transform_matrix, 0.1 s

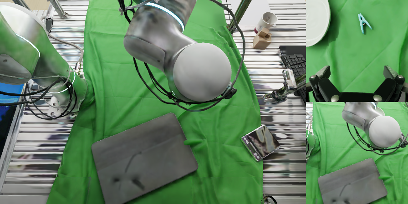R 456 1 91, 4 39 -92, 58 -76 -30, 93. Camera 363 -315 726, -1 37 -93, 100 1 -1
matrix: 0.817 0.575 0.038 0.456 0.518 -0.761 0.390 0.001 0.254 -0.299 -0.920 0.091; gripper: 0.093

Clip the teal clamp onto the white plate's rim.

matrix: 0.755 0.651 0.078 0.468 0.557 -0.700 0.448 0.011 0.346 -0.295 -0.891 0.081
